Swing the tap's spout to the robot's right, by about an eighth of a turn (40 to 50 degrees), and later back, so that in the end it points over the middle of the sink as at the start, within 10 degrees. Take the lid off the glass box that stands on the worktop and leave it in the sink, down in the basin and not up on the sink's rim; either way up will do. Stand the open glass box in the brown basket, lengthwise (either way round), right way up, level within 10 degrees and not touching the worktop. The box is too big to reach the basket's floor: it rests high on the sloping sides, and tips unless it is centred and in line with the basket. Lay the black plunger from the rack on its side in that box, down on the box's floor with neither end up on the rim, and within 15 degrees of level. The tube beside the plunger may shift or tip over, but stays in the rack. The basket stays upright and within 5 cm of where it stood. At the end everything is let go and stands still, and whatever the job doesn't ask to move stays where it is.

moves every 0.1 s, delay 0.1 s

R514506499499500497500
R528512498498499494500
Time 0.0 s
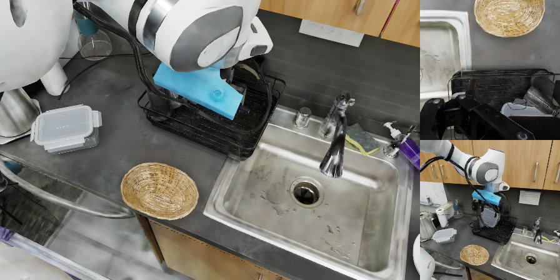C555 R496628364484598512410480540089e440523265

R542518498497499490500
R538515498498499491500
R542516499497499491500
R546515500497498490500
R553516500497498489500
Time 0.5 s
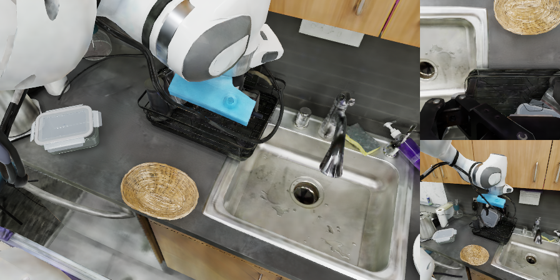C555 R507634363493599509409490540089e442523270

R543513501498498491500
R544514500498498491500
R547515500497497490500
R553516500497497489500
R543513500497498491500
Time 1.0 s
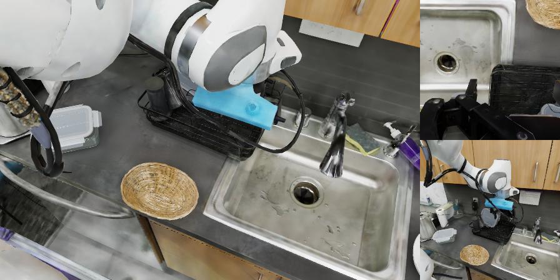C555 R521640362504600506408501539089e446524277

R545514500497498491500
R547515501497498490500
R553516500497498488500
R543513500497498491500
R544514500497499491500
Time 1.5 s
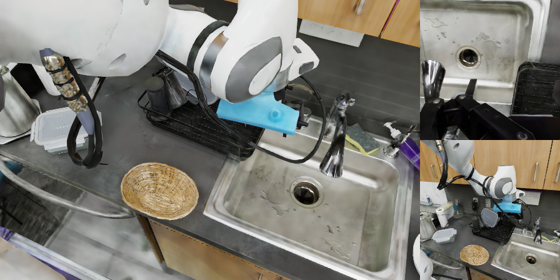C555 R535646361514599503408512537089e451526285

R547514501497499490500
R553516501497499488500
R543513501498499490500
R544514501498500490500
R547515501498500490500
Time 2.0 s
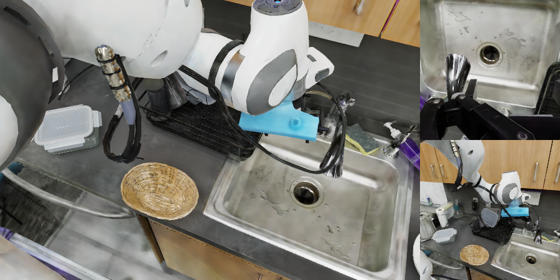C555 R547651361523597501409522535089e456528292

R553516501497500488500
R544512501498500490500
R543517502498500491500
R544520502498500491500
R548524502498500490500
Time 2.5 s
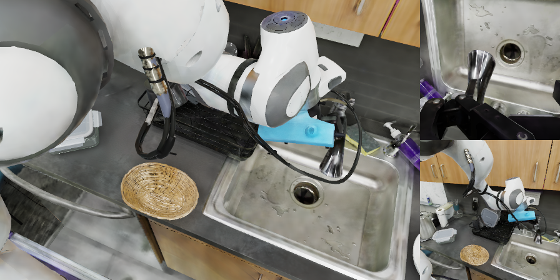C555 R560657360533594498411532533089e461533300

R540519501498500492500
R537525502499500494500
R535530503500500495500
R535533502500500495500
R530529502500500496500
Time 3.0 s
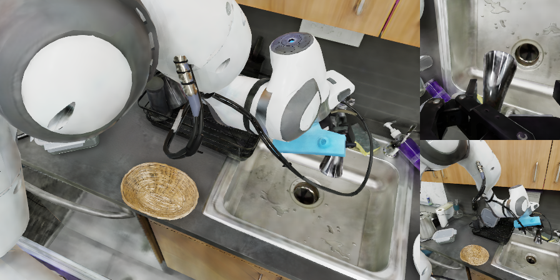C555 R570666359539592496413538532089e468540308

R527527503
R523523505
R521520506
R518517506
R516515506
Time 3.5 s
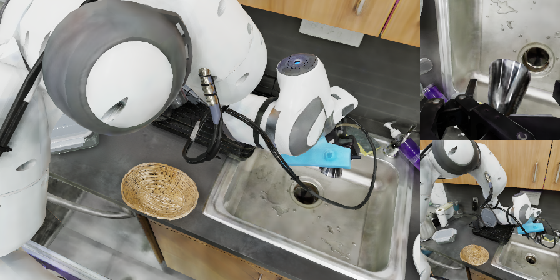C555 R577677358541591495414541531089e474547315

R515512506503501499500
R513510506503501499500
R513509505
R512508505
R512508505
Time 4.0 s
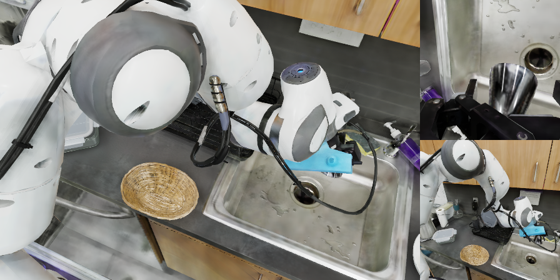C555 R579681358541591495414540531089e476550316

R510506505
R509503506
R508501506
R507499506502500499460
R507499505502500499460
